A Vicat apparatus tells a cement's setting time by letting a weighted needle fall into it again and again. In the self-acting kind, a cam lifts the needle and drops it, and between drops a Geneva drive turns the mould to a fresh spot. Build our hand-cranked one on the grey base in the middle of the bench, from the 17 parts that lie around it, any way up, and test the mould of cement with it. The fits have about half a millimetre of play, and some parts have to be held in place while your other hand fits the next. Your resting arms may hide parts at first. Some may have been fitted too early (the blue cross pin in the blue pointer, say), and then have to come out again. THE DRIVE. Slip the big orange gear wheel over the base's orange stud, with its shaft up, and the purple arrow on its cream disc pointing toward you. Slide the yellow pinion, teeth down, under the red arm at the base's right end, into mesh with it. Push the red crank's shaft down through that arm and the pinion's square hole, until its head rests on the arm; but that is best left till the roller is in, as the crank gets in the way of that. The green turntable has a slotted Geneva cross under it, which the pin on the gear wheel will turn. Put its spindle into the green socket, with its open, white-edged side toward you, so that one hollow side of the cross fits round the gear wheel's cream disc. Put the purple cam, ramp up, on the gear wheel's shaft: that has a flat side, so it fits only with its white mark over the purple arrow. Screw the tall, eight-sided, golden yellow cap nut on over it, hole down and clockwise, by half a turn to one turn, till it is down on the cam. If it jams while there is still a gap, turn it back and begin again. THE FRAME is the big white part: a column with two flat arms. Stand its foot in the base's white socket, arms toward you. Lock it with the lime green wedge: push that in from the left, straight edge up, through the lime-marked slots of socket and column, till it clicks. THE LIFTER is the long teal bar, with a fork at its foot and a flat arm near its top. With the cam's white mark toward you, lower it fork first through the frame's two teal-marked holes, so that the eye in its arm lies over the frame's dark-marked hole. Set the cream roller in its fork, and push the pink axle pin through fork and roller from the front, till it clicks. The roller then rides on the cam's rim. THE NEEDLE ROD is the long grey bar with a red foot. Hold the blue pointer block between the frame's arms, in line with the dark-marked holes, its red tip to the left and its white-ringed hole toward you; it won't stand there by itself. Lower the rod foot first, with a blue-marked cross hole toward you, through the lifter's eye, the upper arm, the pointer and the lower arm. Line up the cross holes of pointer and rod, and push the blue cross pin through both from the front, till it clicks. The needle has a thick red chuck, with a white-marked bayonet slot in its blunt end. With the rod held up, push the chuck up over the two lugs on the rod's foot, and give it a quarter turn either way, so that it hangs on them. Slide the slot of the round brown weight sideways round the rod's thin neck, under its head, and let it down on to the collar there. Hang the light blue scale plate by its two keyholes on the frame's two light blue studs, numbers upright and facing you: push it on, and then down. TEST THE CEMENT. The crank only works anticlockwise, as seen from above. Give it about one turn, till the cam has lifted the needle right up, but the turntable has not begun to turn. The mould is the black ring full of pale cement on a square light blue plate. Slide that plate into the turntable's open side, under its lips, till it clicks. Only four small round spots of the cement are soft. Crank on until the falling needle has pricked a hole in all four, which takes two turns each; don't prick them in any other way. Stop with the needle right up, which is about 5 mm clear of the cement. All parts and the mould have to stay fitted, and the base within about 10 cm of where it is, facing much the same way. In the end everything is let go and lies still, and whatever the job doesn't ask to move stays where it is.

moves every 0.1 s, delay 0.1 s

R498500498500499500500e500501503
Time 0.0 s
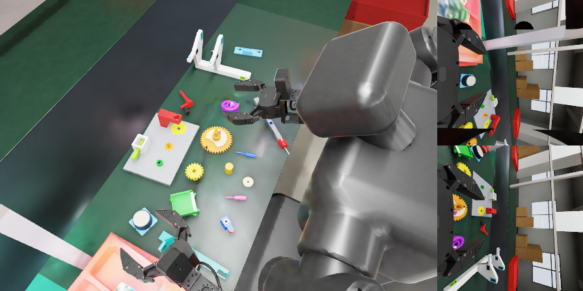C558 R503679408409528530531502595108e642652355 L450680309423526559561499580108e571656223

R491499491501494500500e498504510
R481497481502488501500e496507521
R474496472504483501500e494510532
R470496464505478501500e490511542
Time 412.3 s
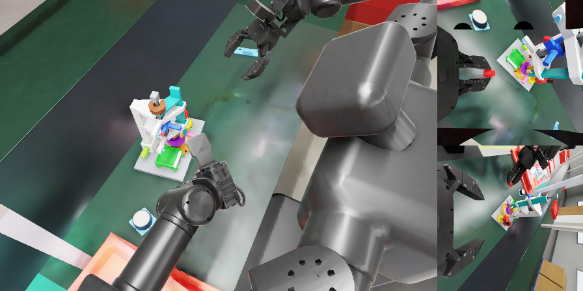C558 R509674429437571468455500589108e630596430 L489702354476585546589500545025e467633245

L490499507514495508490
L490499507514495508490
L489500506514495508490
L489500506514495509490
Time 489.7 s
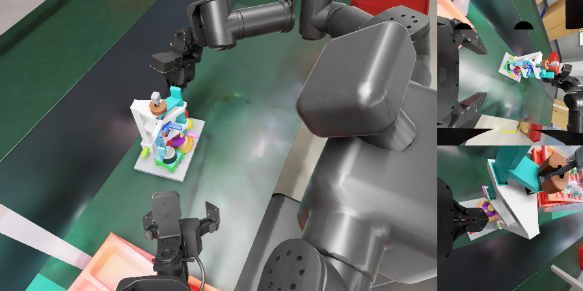C558 R463692400472588461418499557000e567624433 L480674321492572569599499512108e498596196

R527505500
R531505501
R531504502
R529504503
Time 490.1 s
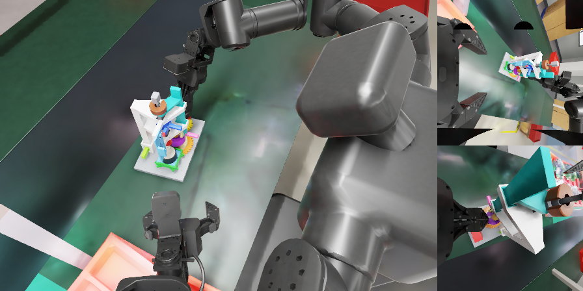C558 R473692399472588461418500557000e574623436 L480674321492572569599499512108e498596196

R521504508
R515504513
R509503517
R505503519
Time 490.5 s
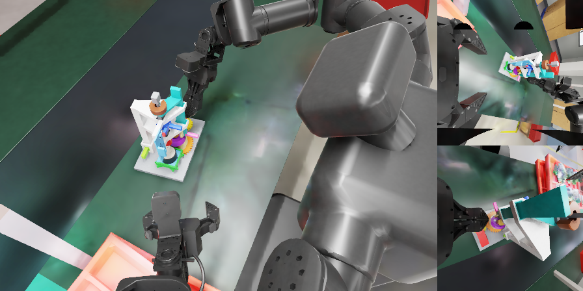C558 R478692401472588460418500557000e580622437 L480674321492572569599499512108e498596196

R501503522
R499503524
R498503530
R498503536
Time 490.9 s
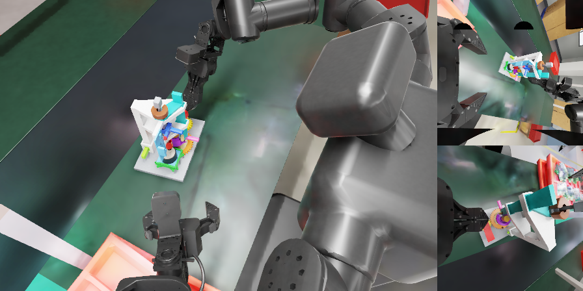C558 R477692410473588460418500557000e580621438 L480674321492572569599499512108e498596196

R493502527
R488502517
R485502505
R484502502e485508495
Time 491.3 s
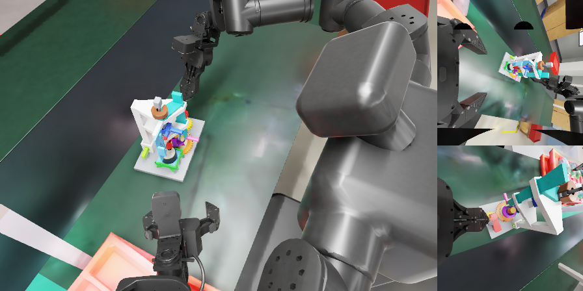C558 R473693418473588461418500558000e577621437 L480674321492572569599499512108e498596196

R485501497e485508494
R485501493
R487502489
R488501485
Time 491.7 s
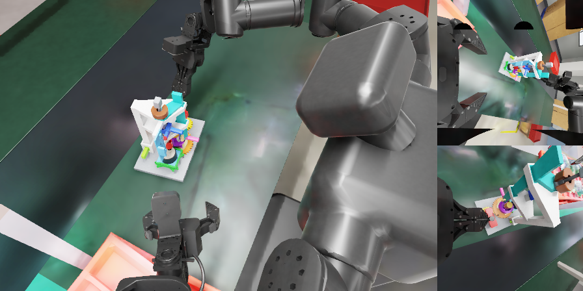C558 R466693417473588461419500558000e571624435 L480674321492572569599499512108e498596196

R491501482
R493501480
R491502474
R488502469
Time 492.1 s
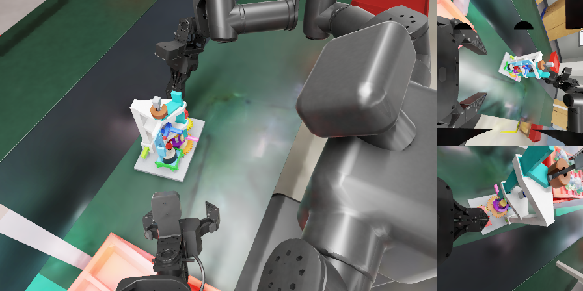C558 R462693411472588462419499559000e567625433 L480674321492572569599499512108e498596196

R494502470
R504504477
R512505485
R517505488
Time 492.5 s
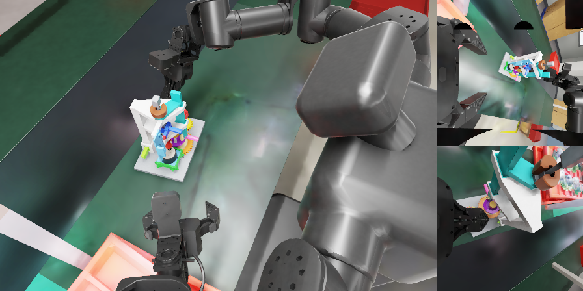C558 R460692402471588462419498558000e565626432 L480674321492572569599499512108e498596196

R521505494
R523505498
R528506500
R532506501
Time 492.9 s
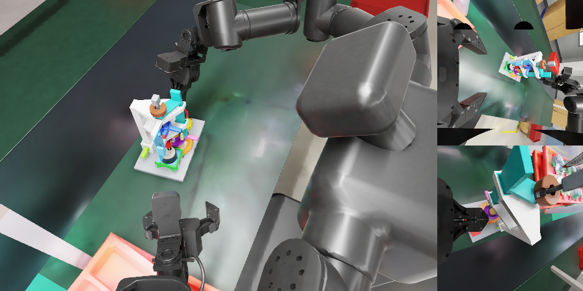C558 R467691400471588461418498557000e571625434 L480674321492572569599499512108e498596196

R532506502
R529505505
R522505510
R515504514
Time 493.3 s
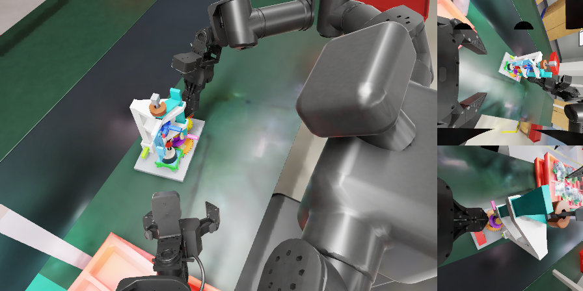C558 R476692400472587460418499557000e578624436 L480674321492572569599499512108e498596196

R509504518
R505504520
R502504524
R500504527
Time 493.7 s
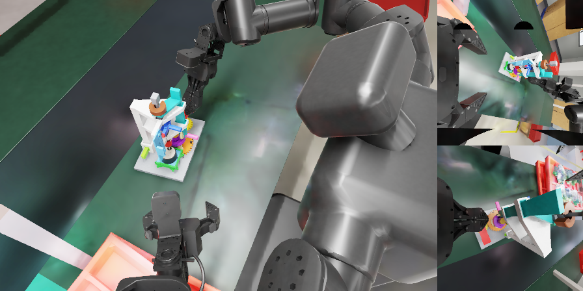C558 R477691404473587459417500556000e580623437 L480674321492572569599499512108e498596196

R500505532502502499500
R501507534502502498500
R503509535503503497500
R500511534504505498500
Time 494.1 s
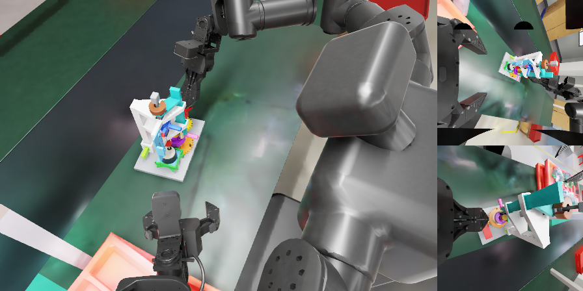C558 R475690408473586456415501553000e579622437 L480674321492572569599499512108e498596196

R497511534505506498500
R497512532505505497500
R501512529504505497500
R503513525504505497500
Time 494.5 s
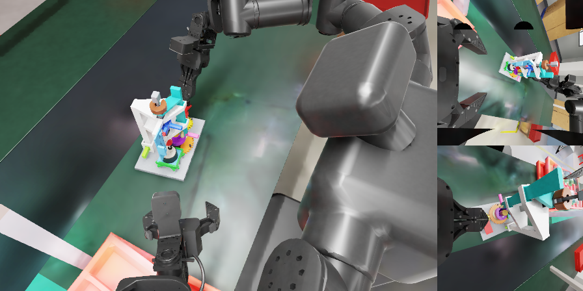C558 R472689412472586457416500554000e577623436 L480674321492572569599499512108e498596196

R503514523504505497500
R501514522504505497500
R501513520503504497500
R504511511501502496500
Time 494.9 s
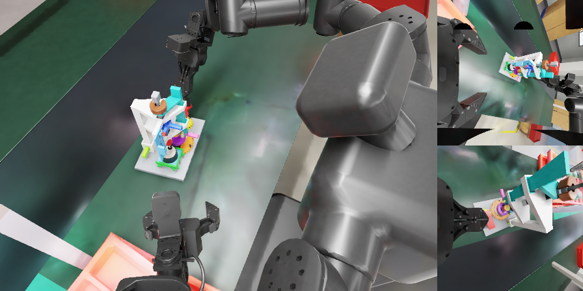C558 R470691417471587461418499557000e575623436 L480674321492572569599499512108e498596196

R500503500
hold
R502502501
R502502500
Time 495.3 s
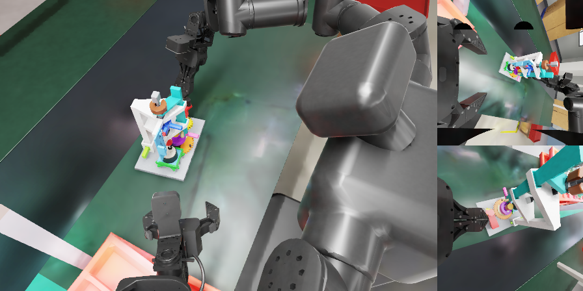C558 R470692418473588461418500557000e574623436 L480674321492572569599499512108e498596196

R502502500
R501502501
hold
hold
hold
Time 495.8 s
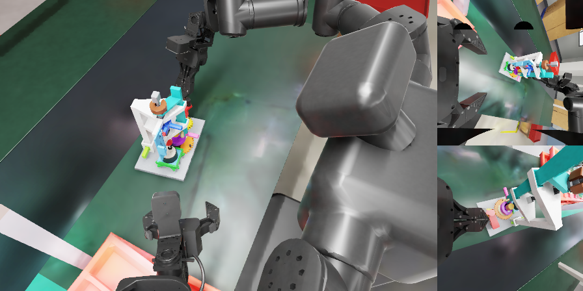C558 R470693418473588461418500557000e574623436 L480674321492572569599499512108e498596196

hold
R494500498
R488500496
R487499492
R488499490
R490500487
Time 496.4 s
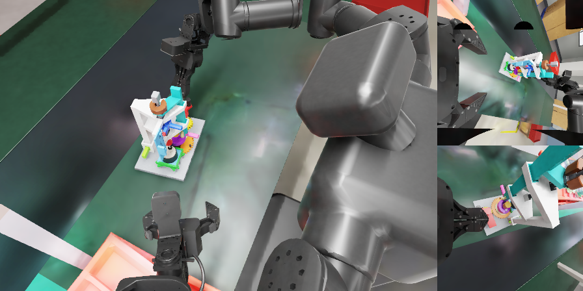C558 R467693416473588461418501557000e570624434 L480674321492572569599499512108e498596196

R491500485
R488500479
R484499473
R491499474
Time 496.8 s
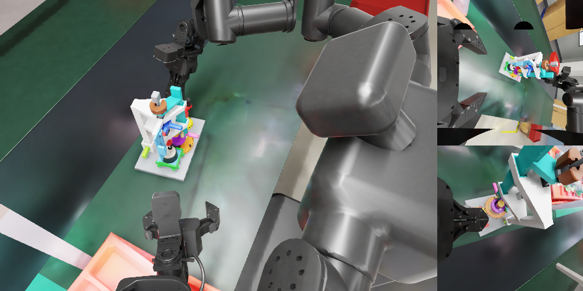C558 R461693408473588461418501558000e566625433 L480674321492572569599499512108e498596196

R499499480
R508500487
R512499490
R515499497
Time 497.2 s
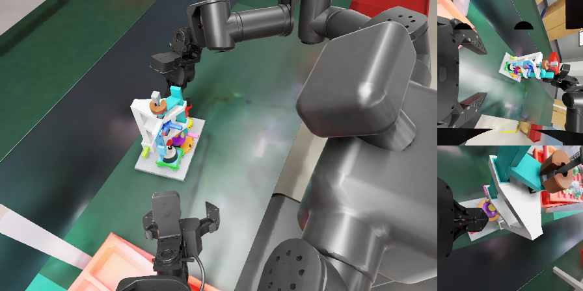C558 R462693401473588461418500557000e565626432 L480674321492572569599499512108e498596196

R517500499
R522500500
R527500500
R527500501
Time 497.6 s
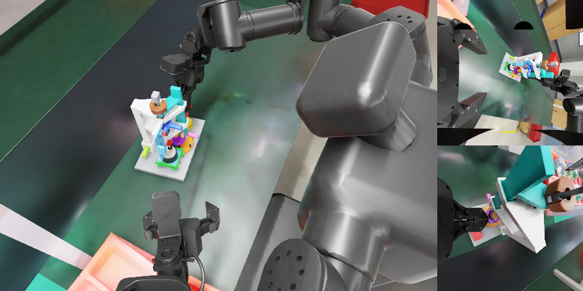C558 R471693400473588461418500557000e573626435 L480674321492572569599499512108e498596196

R526500502
R518500507
R511500513
R505500516
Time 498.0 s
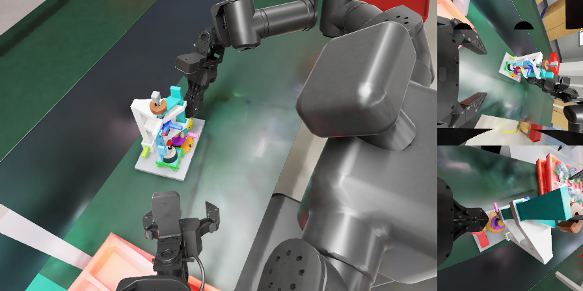C558 R479693402473588461418500557000e580624437 L480674321492572569599499512108e498596196

R501500518
R498500520
R496499522
R496499529
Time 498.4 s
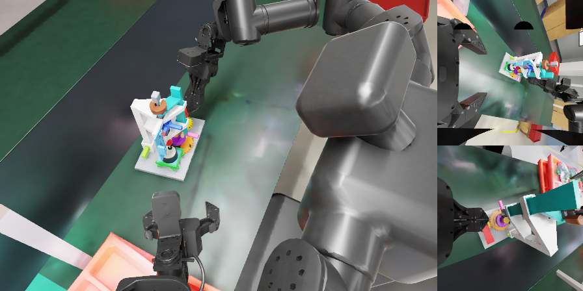C558 R479693408474588460417501556000e581623437 L480674321492572569599499512108e498596196

R494500536
R489500530
R484500519
R482499506
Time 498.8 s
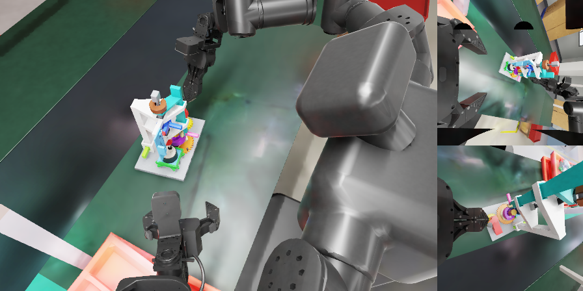C558 R475693419474588461418501557000e578623437 L480674321492572569599499512108e498596196

R481498501
R482498497
R482498494
R485498488
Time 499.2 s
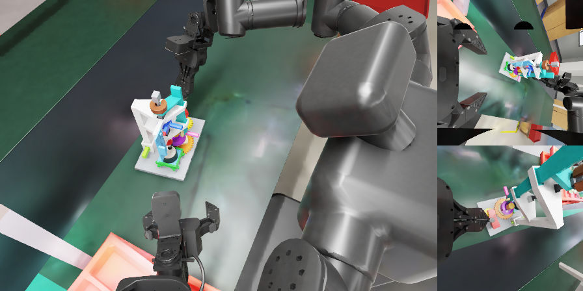C558 R468693418473588461418500558000e572624435 L480674321492572569599499512108e498596196

R487499484
R489499482e491508494
R491499481e492508494
R489500475
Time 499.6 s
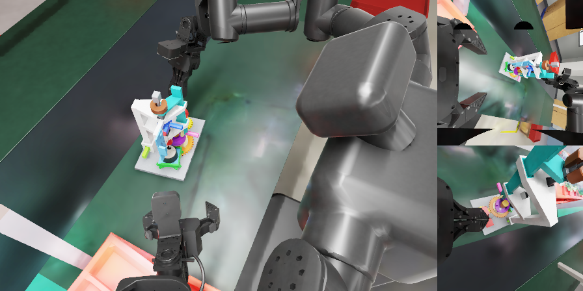C558 R464693413473589462418500558000e568626433 L480674321492572569599499512108e498596196

R486500471
R492499472
R500500479
R509502487
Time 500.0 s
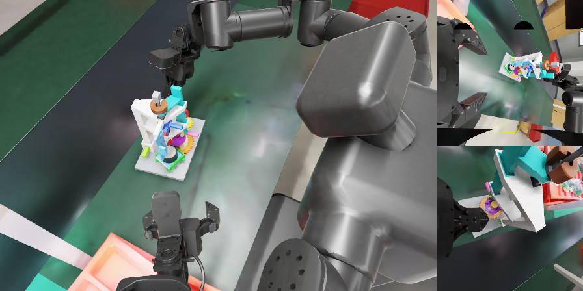C558 R461693404472588462418499558000e565628431 L480674321492572569599499512108e498596196

R514502489
R518502496
R519502499
R524502501
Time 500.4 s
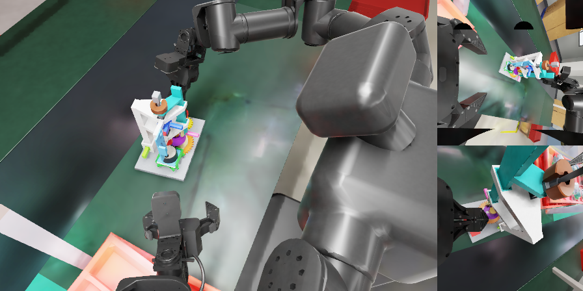C558 R466693401473588461418499557000e570628433 L480674321492572569599499512108e498596196

R529502502
R528501504
R526501504
R518501509
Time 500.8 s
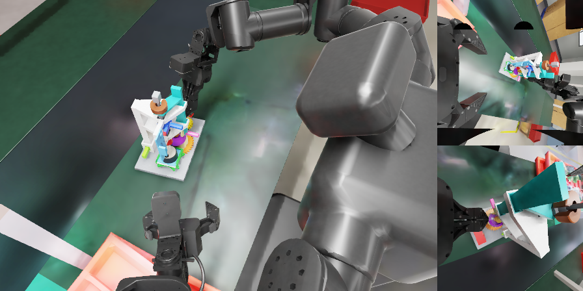C558 R476693400473588461418500557000e577627435 L480674321492572569599499512108e498596196

R512501514
R506500517
R502500518
R498500520
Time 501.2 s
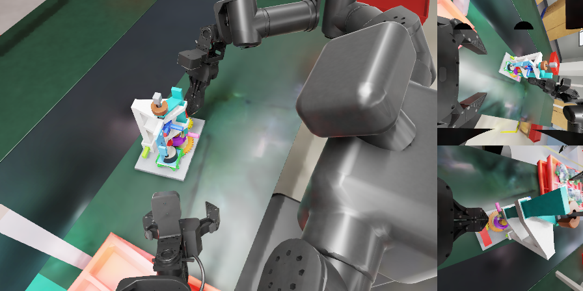C558 R479693404474588460418501557000e581625436 L480674321492572569599499512108e498596196

R495499522
R495499526
R495500525
R496500522
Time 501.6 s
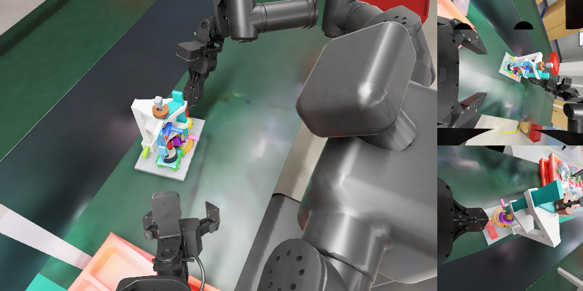C558 R478693413474588461418501557000e581625436 L480674321492572569599499512108e498596196

R493500515
R490500510
R490500506
R494500504
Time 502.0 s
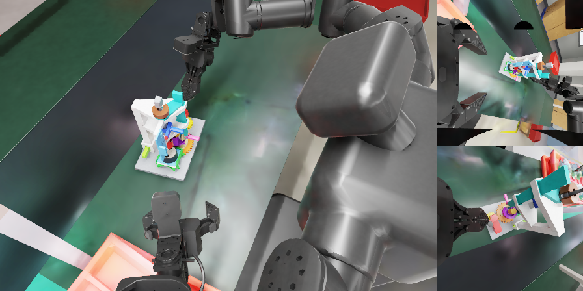C558 R475693419473588461418501557000e579625436 L480674321492572569599499512108e498596196

R494500502
R493499500
R491499499
R491499500
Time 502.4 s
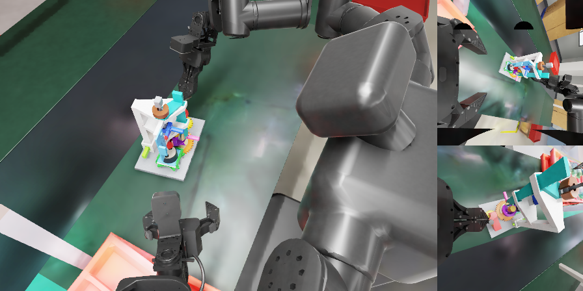C558 R472693419473588461418501557000e576625435 L480674321492572569599499512108e498596196

R494499500
R497499500
hold
hold
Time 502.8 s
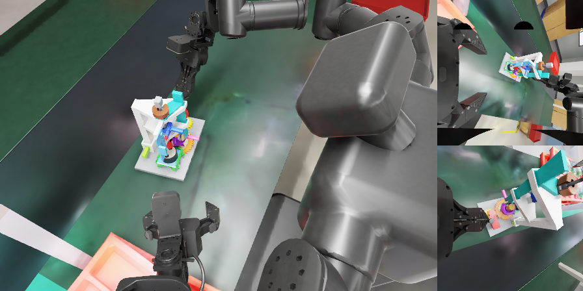C558 R471693419473588461418501557000e574626435 L480674321492572569599499512108e498596196

hold
hold
R495500499
R492500498
R491500495
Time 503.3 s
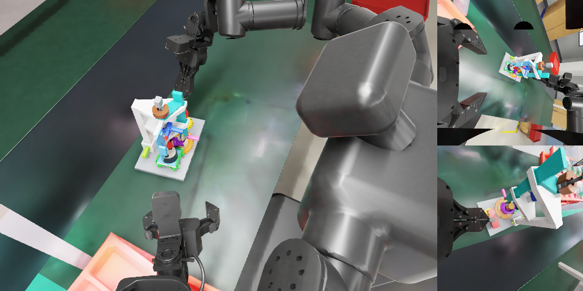C558 R470693419473588461418500557000e574626435 L480674321492572569599499512108e498596196

R492500495
R493500493
R493500491
R494500489
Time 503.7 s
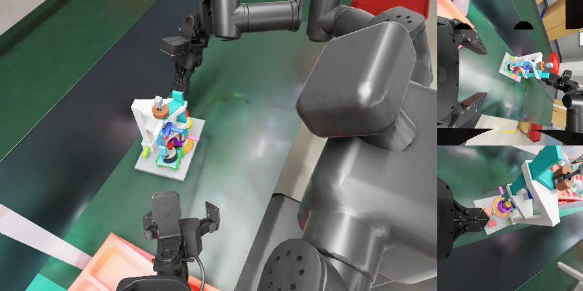C558 R466693416473588462418500558000e570626434 L480674321492572569599499512108e498596196

R495500488
R496500487
R496500487
R498500490
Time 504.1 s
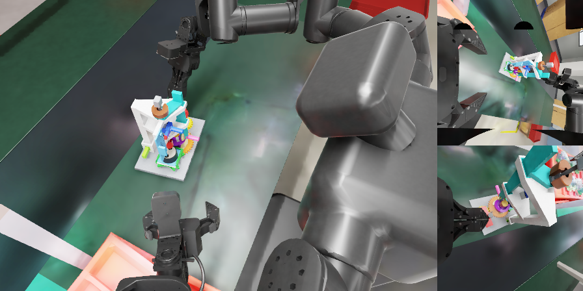C558 R464693414473588462419500558000e568627433 L480674321492572569599499512108e498596196

R498500491
R497500490
R496500488
R497500487
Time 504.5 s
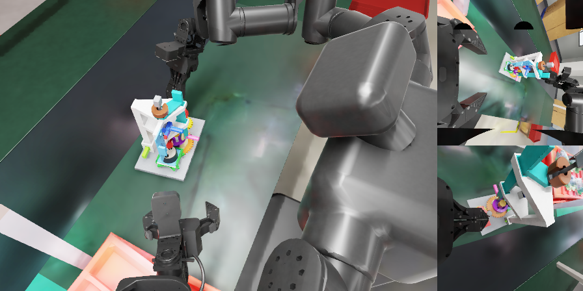C558 R463693411472588462419500558000e567627432 L480674321492572569599499512108e498596196

R499501490
R500502494
R502502496
R502502496
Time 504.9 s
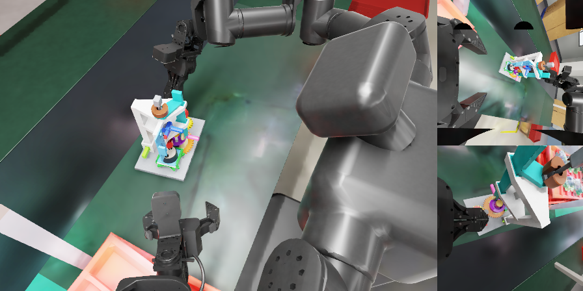C558 R462693410472588462418499558000e566628432 L480674321492572569599499512108e498596196

R502502497
R502502497
R502502497
R502502497
R502502497
R502502498
hold
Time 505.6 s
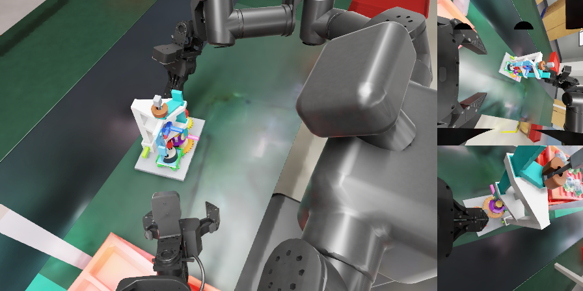C558 R462693409473588461418500557000e566628432 L480674321492572569599499512108e498596196

hold
hold
R497501491
R493501481
R496500478
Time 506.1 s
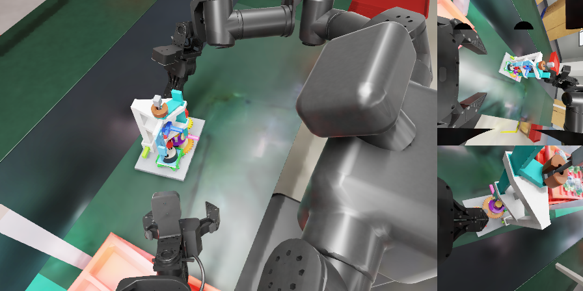C558 R462693407473588462419500558000e566628432 L480674321492572569599499512108e498596196

R500499484
R506499492
R509499494
R511499498
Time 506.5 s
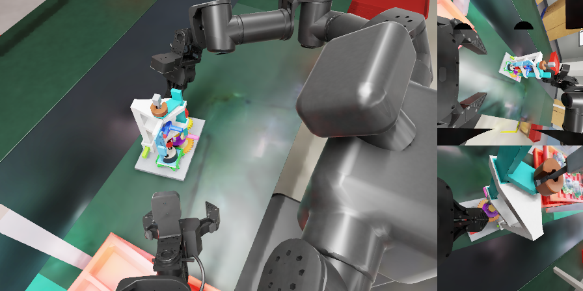C558 R464694399474588460417502556000e566629431 L480674321492572569599499512108e498596196

R509498505
R510497509
R513498511
R518499512
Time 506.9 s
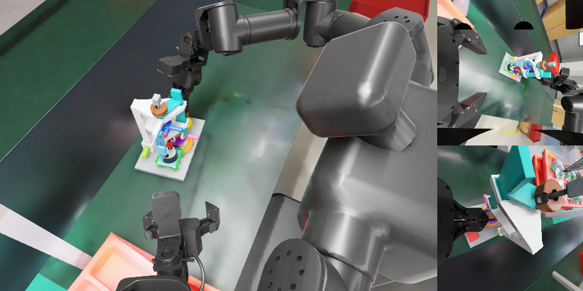C558 R468693398474588459417502555000e570629432 L480674321492572569599499512108e498596196

R521499511
R520498510
R516498510
R511498514
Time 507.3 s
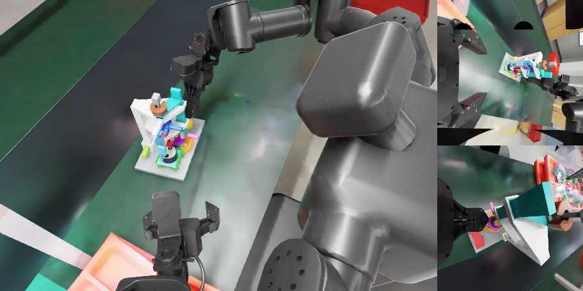C558 R477693398474588459417502556000e578628435 L480674321492572569599499512108e498596196

R507498518
R502497520
R500497521
R497498522
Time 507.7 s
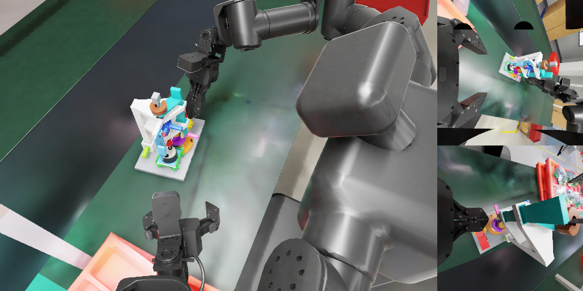C558 R480693401475588459417502555000e581627436 L480674321492572569599499512108e498596196

R495498524502502501500
R492497527503502502500
R491497530503502502500
R492497531503502502500
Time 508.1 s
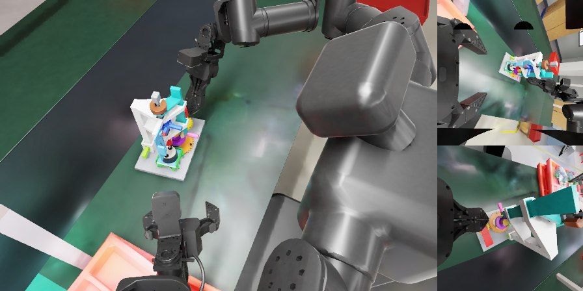C558 R479693407476587458417503555000e581626436 L480674321492572569599499512108e498596196

R492496530503502502500
R493495526502502502500
R490496523502502502500
R489496519503502502500
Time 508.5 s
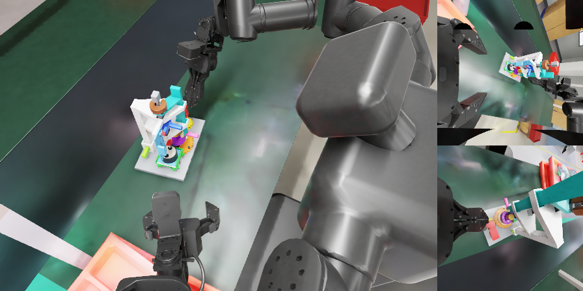C558 R479694414475588459417503556000e581625436 L480674321492572569599499512108e498596196

R488496515503501502500
R490496512
R489495508
R487495507
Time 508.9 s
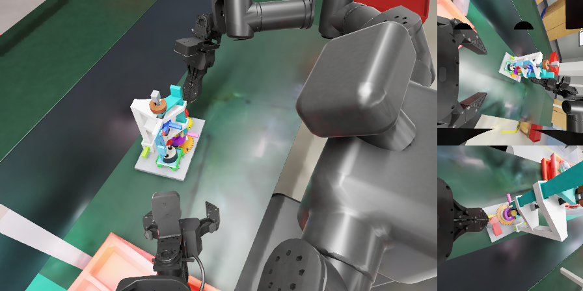C558 R477694417475588460417502556000e579626436 L480674321492572569599499512108e498596196

R486494506
R488494506
R491494505
R493494505
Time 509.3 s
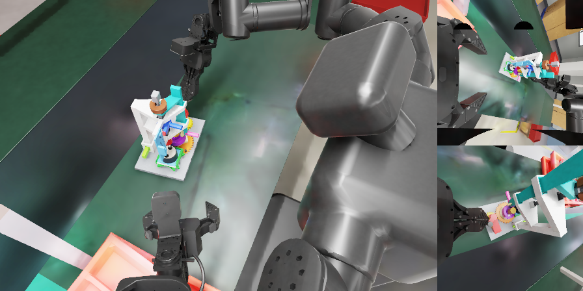C558 R474694418475588460417502556000e577626435 L480674321492572569599499512108e498596196

R494495505
R494495505
R494494505
R495495504
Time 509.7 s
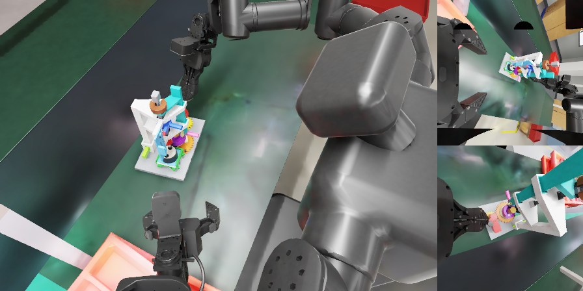C558 R474694418475588461417502556000e577626435 L480674321492572569599499512108e498596196

R497497503
R498499501
R499499501
hold
